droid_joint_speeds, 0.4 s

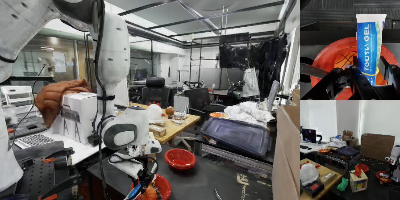R joints -18 44 -1 -136 -18 182 -21, 427 -116 75, 0 -1 -100, -32 95 -1, 37. Camera 173 -567 551, 56 81 -20, 82 -57 -1

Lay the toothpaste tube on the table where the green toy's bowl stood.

[-0.04, -0.25, 0.05, -0.18, 0.01, -0.09, 0.02, 1.00]
